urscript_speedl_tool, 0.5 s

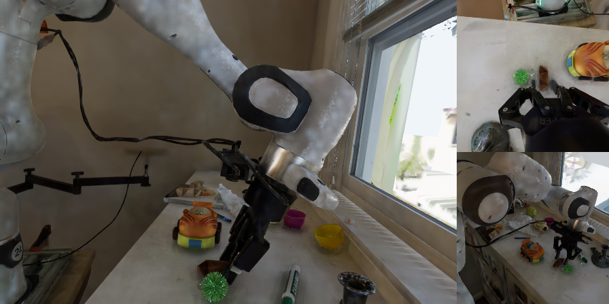R 19 249 398, -42 91 -2, -4 0 100, 47. Camera 266, 1 14 99, 100 -8 0

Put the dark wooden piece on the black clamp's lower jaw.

speedl(in_tool([0.002, 0.000, 0.000, 0.00, 0.00, -0.01]), a=5)
rq_move(236)
